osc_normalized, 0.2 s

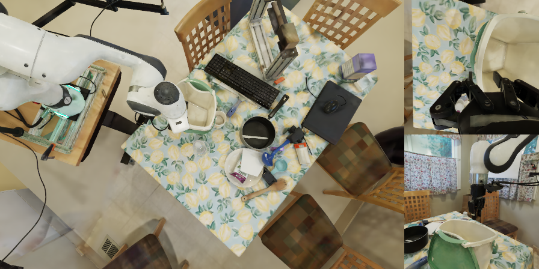R 603 91 247, 0 0 -100, 12 99 0, 48. Camera 760 -58 1086, -5 14 -99, 94 33 0

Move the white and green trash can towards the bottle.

[-0.002, -0.002, -0.020, 0.000, 0.000, 0.000, -0.14]
